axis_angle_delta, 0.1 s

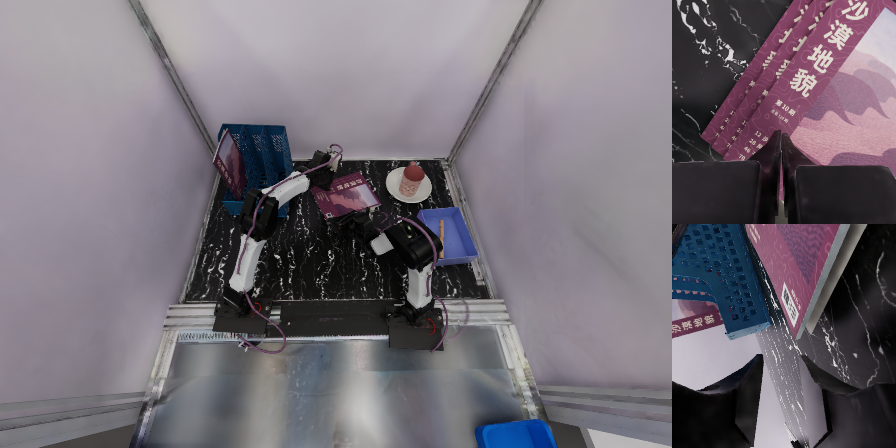R 351 5 56, 70 58 -42, -31 -28 -91, 32. L 528 31 81, 62 -33 -71, -47 -88 0, 0. Camera -189 -31 975, 50 2 -86, 5 -100 1

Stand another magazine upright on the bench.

right position: 0.2 0.4 -1.3; rotation: -0.34 0.89 -0.31 1.6; gripper: 3.3
left position: 1.4 -1.0 -0.2; rotation: -0.57 -0.72 0.39 1.0
